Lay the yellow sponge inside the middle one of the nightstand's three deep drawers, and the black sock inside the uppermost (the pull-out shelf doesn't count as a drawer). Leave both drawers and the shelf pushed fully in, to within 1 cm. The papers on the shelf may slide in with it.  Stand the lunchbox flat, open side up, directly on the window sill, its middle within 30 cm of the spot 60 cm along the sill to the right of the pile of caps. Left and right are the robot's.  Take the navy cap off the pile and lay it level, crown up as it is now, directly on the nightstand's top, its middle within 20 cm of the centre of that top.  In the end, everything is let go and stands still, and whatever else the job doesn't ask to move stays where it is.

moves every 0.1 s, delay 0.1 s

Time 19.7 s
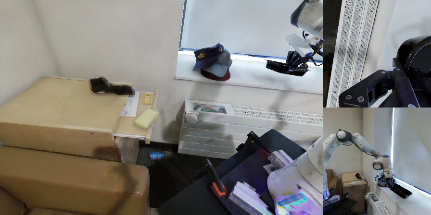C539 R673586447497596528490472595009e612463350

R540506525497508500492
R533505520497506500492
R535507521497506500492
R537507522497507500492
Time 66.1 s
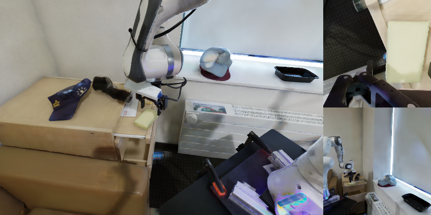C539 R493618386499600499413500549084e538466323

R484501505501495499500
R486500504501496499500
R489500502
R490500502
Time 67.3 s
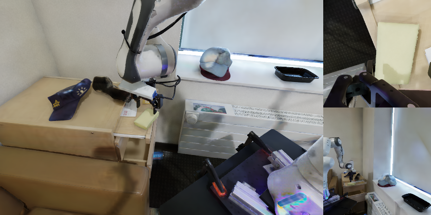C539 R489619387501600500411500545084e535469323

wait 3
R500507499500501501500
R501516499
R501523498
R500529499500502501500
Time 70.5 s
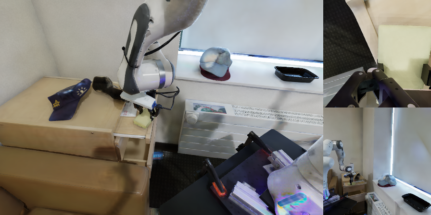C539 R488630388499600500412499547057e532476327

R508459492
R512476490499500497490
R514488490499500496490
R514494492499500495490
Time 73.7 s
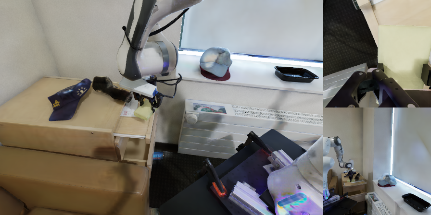C539 R490616387501600500412501547057e536467322

hold
R515502503500494501490
R529503507500488501490
R540504508500485501490
R549504508500483500490
R551502505500481500490
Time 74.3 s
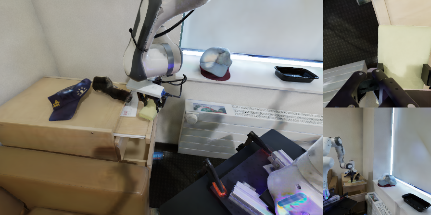C539 R494618389500600500408500540057e537467324

R548499502499481501490
R544504498499482501490
R542510495500482501490
R541516494500483501490
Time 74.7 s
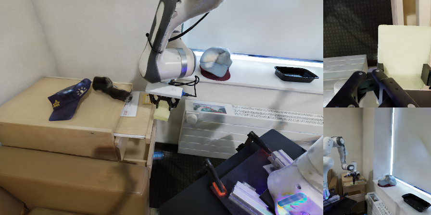C539 R510623393501600499402501522057e542467331

R531526490500487501490
R522536488500491500490
R513543487501493500490
R508535490501496500490
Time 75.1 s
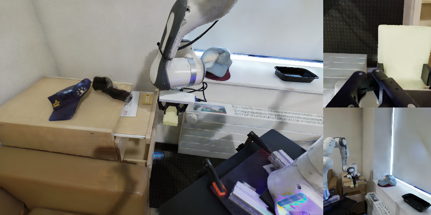C539 R518630391500600499400500510057e545469337

R501537490
R495539493
R492537495
R485529499
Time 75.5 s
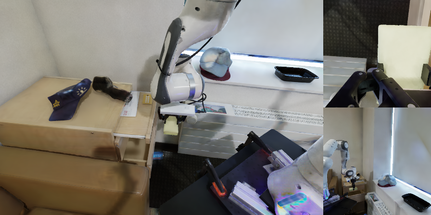C539 R518641387500600499400500507057e542477342

R480520502
R475510504
R472503504
R467501502
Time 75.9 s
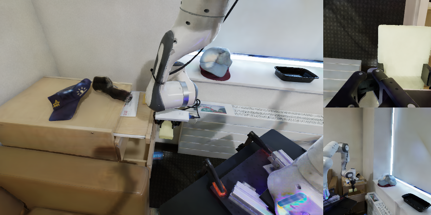C539 R514647387499600499400499506057e539483344

R461500502
R454500502
R448500503
R454500503
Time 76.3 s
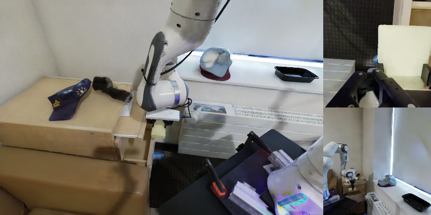C539 R503648388499600499400499507057e535485340

R454500503
R458501504
R462501504e485515488
R468501504
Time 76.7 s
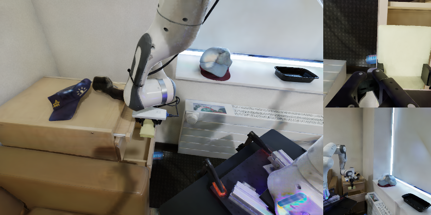C539 R490647388498600499400498507057e530489336

R473501504
R478501504
R481500504
R484500504
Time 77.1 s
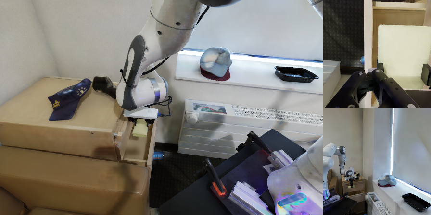C539 R482648389498600499400498507057e528492335

R489500503
R491500503
R492500503
R491500503
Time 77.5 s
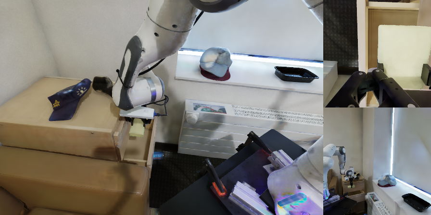C539 R478648389498600499400498507057e527493334

R490500503
R492500503
R491500503
R491500503
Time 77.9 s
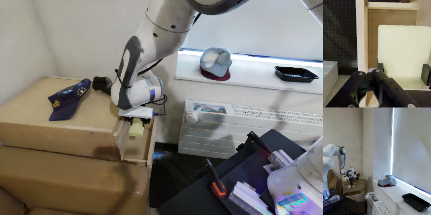C539 R478648389499600498400499507057e527494334

R491500503
R491500503
R491500503
R491500503
R491500503
R491500503
R491500503
R491500503
R503508500502499502490
R515516498502499506490
R517517497502499506490
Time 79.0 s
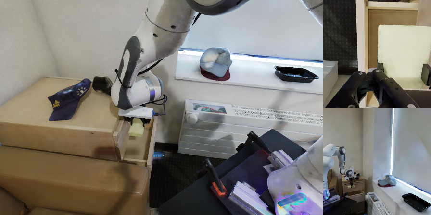C539 R478648389498600499400498507057e527494335

R515528495501500508490
R508535495501500508490
R501537495501500508490
R498542495501499508490
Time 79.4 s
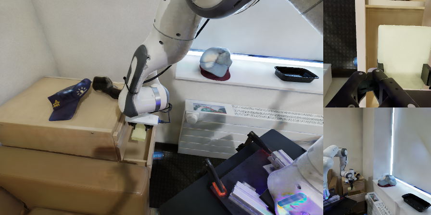C539 R481656388490600500401490507057e530499341

R494546497501499509490
R493542499501500508490
R495545500501500506490
R496547501501500504490
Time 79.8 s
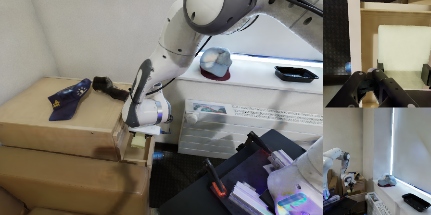C539 R479668386482598500402482507057e533509348

R495548500501499503490
R495549500
R504538500502499500490
R512528501
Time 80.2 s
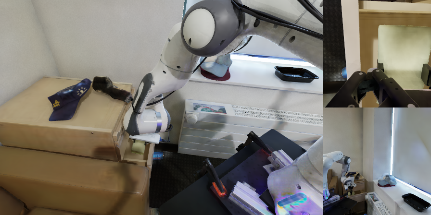C539 R479680386480598499402480508057e534521350

R519516501502498497490
R524507501501498497490
R527502501501498496490
R533502500501498496490
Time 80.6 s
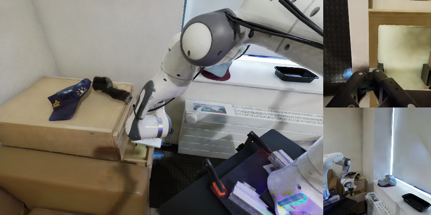C539 R481685386480598500402480509057e535526350

R537502498501498495490
R536503497501498495490
R536503496500498495490
R535503496500497495490
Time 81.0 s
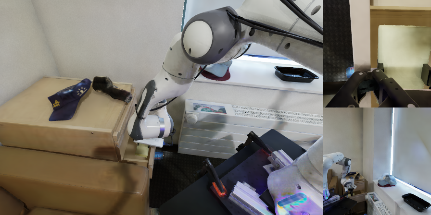C539 R484685386481598501402481509057e536525351

R534502496500497495490
R534502496500498495490
R534502496501498495490
R534502496501498495490
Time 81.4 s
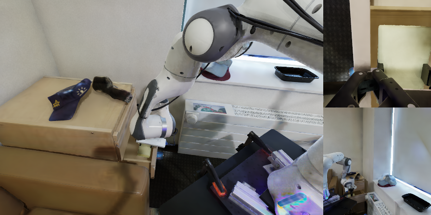C539 R487685386482598500402482509057e536524352

R532502496500497495490
R529502496500497496490
R526502496500497496490
R524502497500498496490
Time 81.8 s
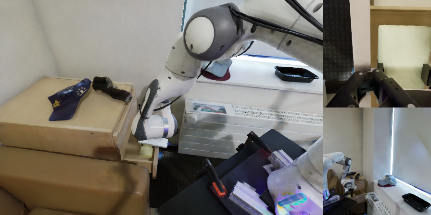C539 R490685386483599501402483509057e537524352

R523502497500498496490
R522502497500498496490
R522502497500498496490
R522502497500498496490
R522502497500498496490
R508503498500498496490
R493504499500498496490
R481509500500498496490
R469514501501498496490
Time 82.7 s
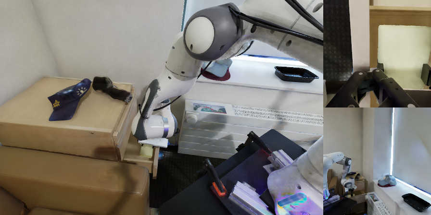C539 R490685386483599500402483508057e537524352

R472525500501499497490
R480536500501499497490
R492533501501499497490
R500535503501500497490
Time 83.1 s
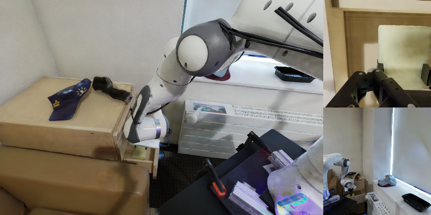C539 R480690385484599499402484507057e532530346

R503533504
R502529503
R501526502
R500522501
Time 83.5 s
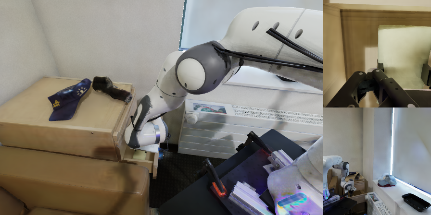C539 R480698386484599500402484508057e533539344

R500519501501498498490
R501517500501498498490
R501512500501498497490
R502512499501498497490
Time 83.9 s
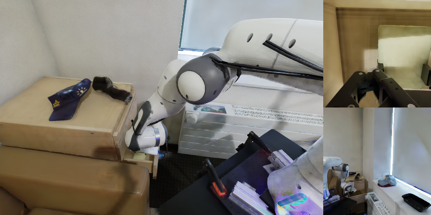C539 R480703386484599500402484508057e534545343

R502511499501498497490
R502512499501498497490
R503512499501498497490
R504510499501498497490
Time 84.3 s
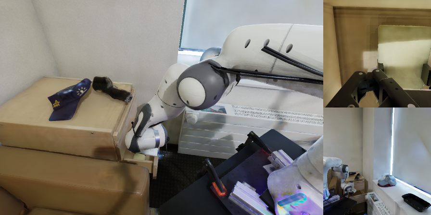C539 R479705386483599500402483508057e534548342

R504507498501498497490
R503505498500498496490
R503503498500498496490
R503503499500498497490
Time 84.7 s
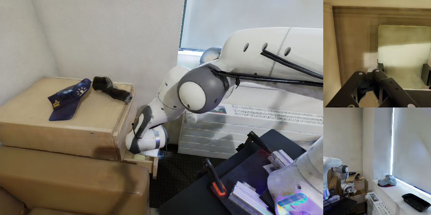C539 R479706386483599500402483508058e535550341

R503503498501498497490
R503503498501499497490
R503502498
R501501499
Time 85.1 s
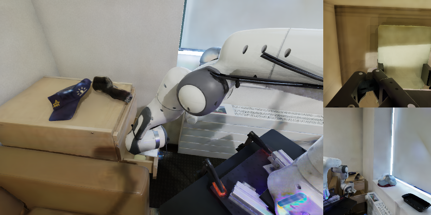C539 R480707386486599501401486507057e534550340

hold
hold
hold
hold
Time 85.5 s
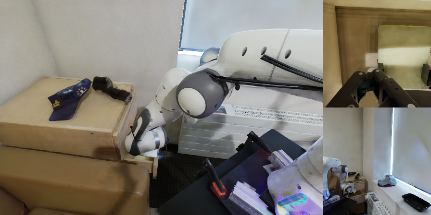C539 R480707386487599501401487506057e533550339

hold
hold
R500500500499500501521
R500500500499500501521
R500500500499500501521
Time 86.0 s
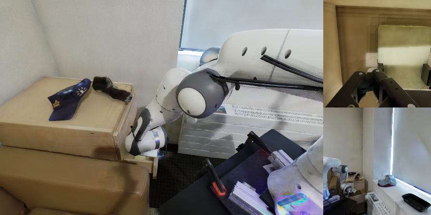C539 R480707386487599501401487507061e534550339

R500500499499500501514
R499500498
R498500497
R498500498
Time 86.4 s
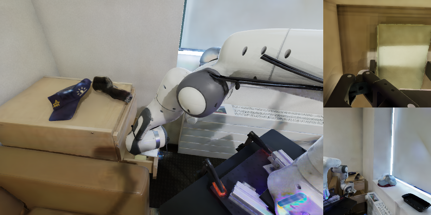C539 R481707386486599501401486508078e534550340

hold
hold
hold
hold
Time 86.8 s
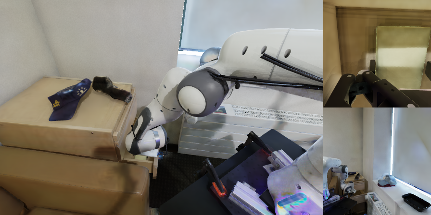C539 R480707386486599500401486507078e534550340

hold
R500477500
R501454500
R503431499
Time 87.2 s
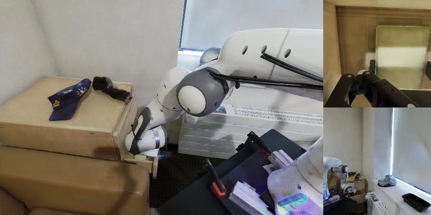C539 R480706386485599500401485506078e534548341

R506415497
R510430494
R514428489501497498500
R513424485503493499500
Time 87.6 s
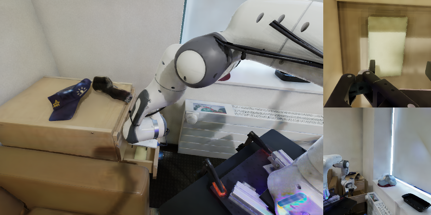C539 R478690389484599501401484506078e531532345

R514428480506487499511
R516432477507482499511
R500500500500500500509
R500500500500500500500
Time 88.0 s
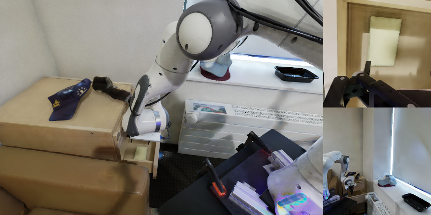C539 R479678387485599502401485499090e531519346

R501501501
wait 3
R511486494501499500500
R520472488502497500500
R521462484505489500500
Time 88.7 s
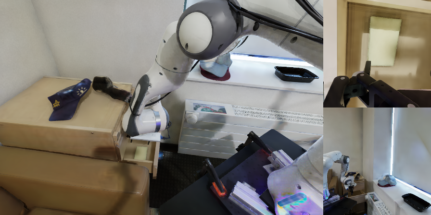C539 R480678387484599502401484497089e531518347

R520454480508482500500
R516453479509477501500
R513454478510474501500
R512457478511473501500
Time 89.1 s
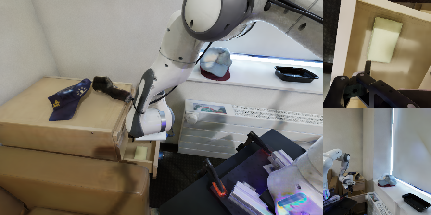C539 R482670383482598506403483480089e533510348

R511460480511473501500
R508462480512473501500
R504464480512473501500
R500466480512474501500
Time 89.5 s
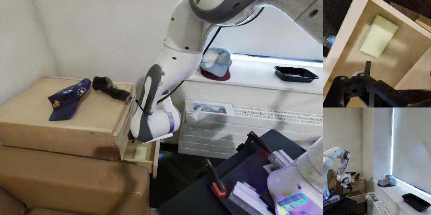C539 R482661379478597511413485454089e534503348

R496467480512474501500
R491469480512473501500
R488471480513473501500
R486474482512474500500
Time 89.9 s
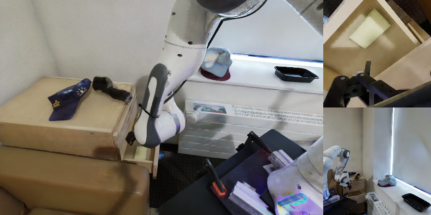C539 R478655373472595514428489432089e533498345

R488478486512477500500
R490480489511481500500
R496484494508487500500
R498485496507489500500
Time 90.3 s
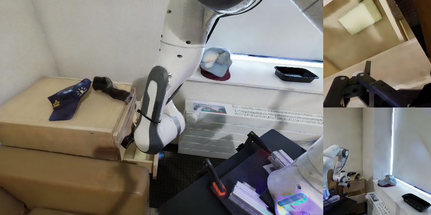C539 R472651368468594515444494417089e531497342

R498486498507490500500
R498486498507490500500
R497486497507491500500
R497486496506491500500
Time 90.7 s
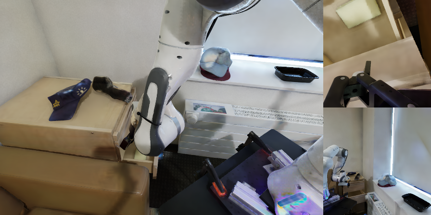C539 R471650367466593516451497413089e530496340

R496486496506491501500
R497486497506492501500
R500488499505494500500
R503489500504496500500
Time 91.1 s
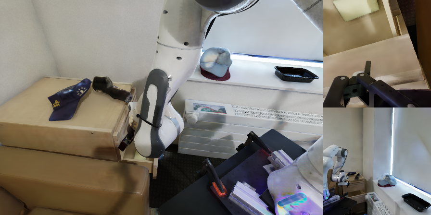C539 R468649365465592516458500409089e529496339

R503489501504497500500
R504489501503498500500
R504489501503498500500
R504490500
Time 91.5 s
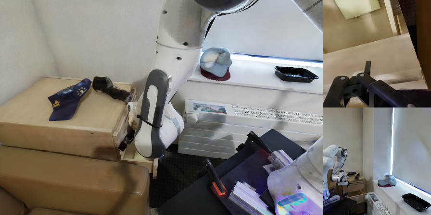C539 R468649366464592516460501408089e529496338

R503493499
R502496498
R501499499
hold
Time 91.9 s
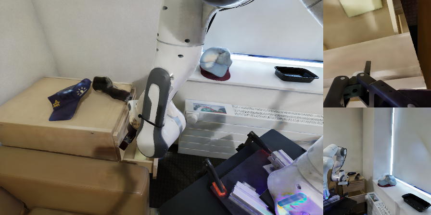C539 R469646366464592518462503408089e528494337

hold
hold
hold
hold
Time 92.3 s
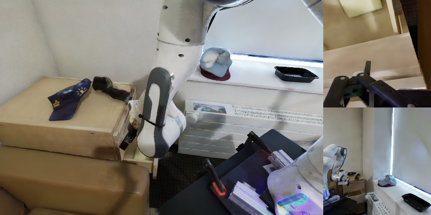C539 R469646365464592518461503408089e528493337

hold
hold
hold
hold
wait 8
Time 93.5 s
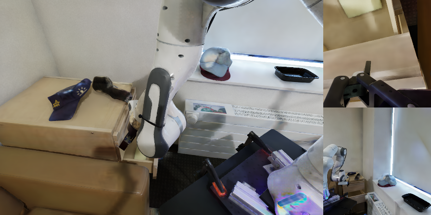C539 R469646366464592518461503408089e528494337

hold
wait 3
R493499501501499502500
R486500503502499504500
R480501505503499505500
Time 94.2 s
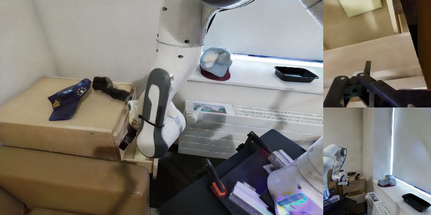C539 R468646366464591518461503408089e528494337

R477502505503498506500
R482503507502499504500
R489502509501499503500
R494501513
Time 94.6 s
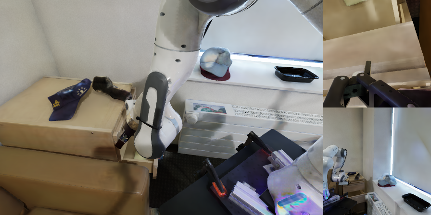C539 R463646368460589520462503407089e527497337

R498500517
R500499528
R501498540
R509498541
